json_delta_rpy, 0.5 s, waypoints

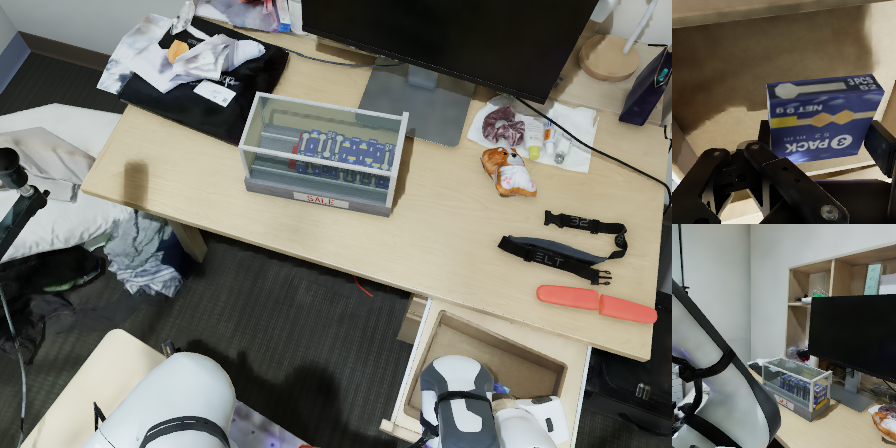R 320 -397 25, 42 10 -90, 10 98 16, 70. Camera 49 -212 1122, 39 17 -90, 40 -92 0

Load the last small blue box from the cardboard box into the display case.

{"arm": {"position": {"x": 67.3, "y": 37.3, "z": 63.9}, "rotation": {"roll": 10.2, "pitch": 11.3, "yaw": -9.0}, "grip": 0.79}}
